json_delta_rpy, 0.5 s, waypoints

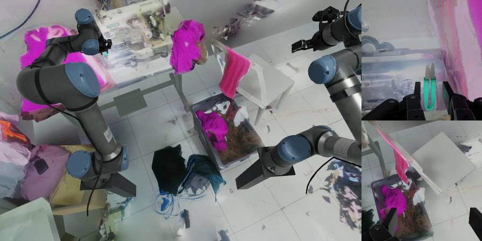R 374 -530 408, 47 0 -88, 1 -100 1, 88. L 682 443 168, 25 7 -97, -25 97 0, 29. Camera -254 24 1093, 44 -1 -90, -7 -100 -2

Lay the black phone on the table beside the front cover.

{"left": {"position": {"x": -11.0, "y": -0.6, "z": 23.2}, "rotation": {"roll": -0.3, "pitch": 1.2, "yaw": 0.5}}}
